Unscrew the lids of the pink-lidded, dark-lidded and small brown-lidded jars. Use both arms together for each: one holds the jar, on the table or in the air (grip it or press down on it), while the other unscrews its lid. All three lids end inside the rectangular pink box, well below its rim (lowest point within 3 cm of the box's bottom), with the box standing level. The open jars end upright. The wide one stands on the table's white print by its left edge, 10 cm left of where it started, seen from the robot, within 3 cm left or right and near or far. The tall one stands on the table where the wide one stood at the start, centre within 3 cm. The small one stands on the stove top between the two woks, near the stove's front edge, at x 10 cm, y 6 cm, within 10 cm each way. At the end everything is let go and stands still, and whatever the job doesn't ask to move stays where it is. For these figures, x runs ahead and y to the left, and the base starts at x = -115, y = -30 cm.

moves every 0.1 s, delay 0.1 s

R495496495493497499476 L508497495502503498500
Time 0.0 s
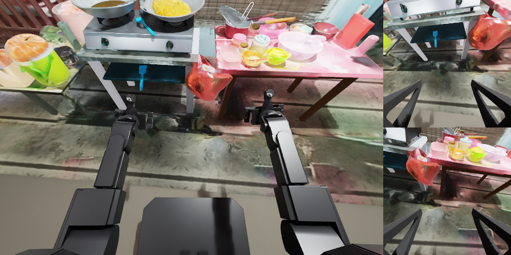C559 R576625354510552585599484498099e580603236 L442631352495557582599512497099e432604235

R491495489486495498475 L516494491504507497500
R481479484477489497487 L532491478508514494500
R477470477466485495500 L544487469512520492500
R476455481466483494500 L550485463513522492500
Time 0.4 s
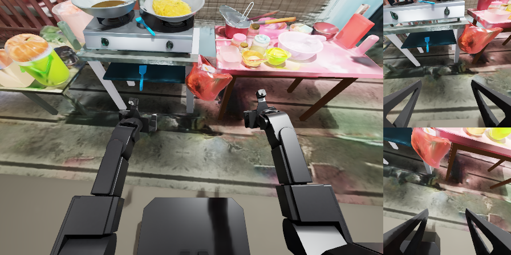C559 R568627344502579561598485515073e584601240 L452629347513548587598504483100e431604230

R472456481465482495500 L551484464513523492500
R476470482468484495500 L553482465513524492500
R498489468462481484500e596354608 L553483464513524491500
R506508468468487485500e551390577 L553485464513524491500
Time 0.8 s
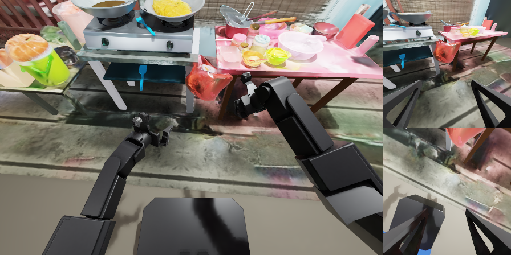C559 R553613339489596526591499541073e603583264 L473622333547526584587498452100e426602220

R512520475477493487500e521430548 L553486463513523491500
R522519489489498489500e510464520 L545490468510520493500
R517510496496502495500 L538495472507517495500
R508502499 L522500484505510498500
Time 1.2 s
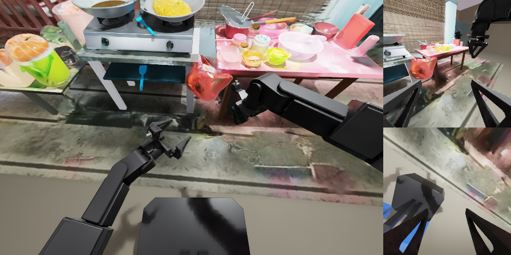C559 R552617332499600501586501550073e613558282 L493614320573502568568498427100e422601220

R506497502e505483507 L509504493501504501500
R506498501e505483507 L502503499
R510495503
R504498500
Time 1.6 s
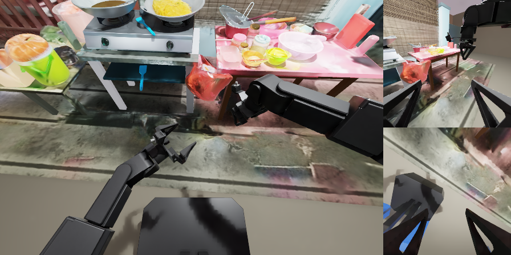C559 R554618332500600501587500550073e614555283 L497614317577499564564498423100e422601220

hold
hold
B505499500
B510498500
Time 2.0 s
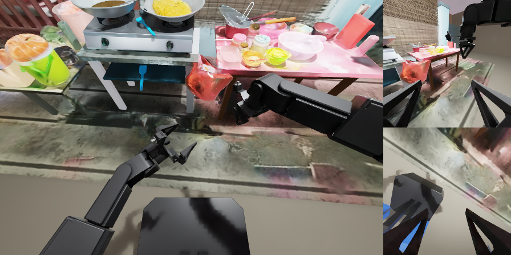C559 R555618332500600501587500549073e614555283 L497614316577500564563498423100e422601221

B515497500
R500498502 B518496500
R500498502 B520496500
B520496500
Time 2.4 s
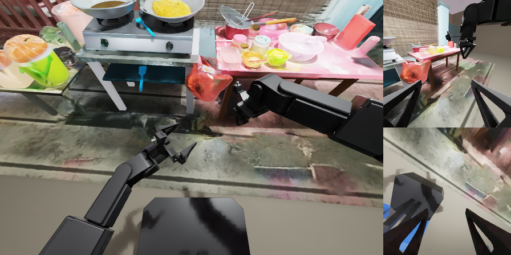C559 R556618330500600501587500550073e617555282 L499615314577500564564499423100e425601218

B520496500
B520495500
B520495500
B520495500
